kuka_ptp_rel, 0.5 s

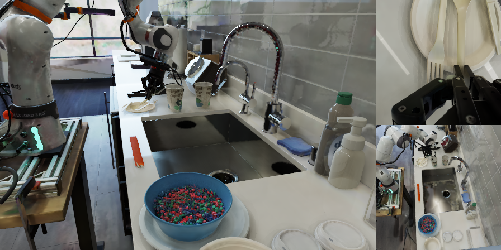R joints 33 36 10 -104 3 118 -18, 375 389 37, -38 -15 -91, -80 54 25, 10. Camera 277 -892 403, 21 91 -37, 97 -22 0

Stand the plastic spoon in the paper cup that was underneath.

PTP_REL {A1 -0.82, A2 -2.59, A3 0.85, A4 1.77, A5 1.02, A6 -4.71, A7 0.57}
GRIP(0.3)
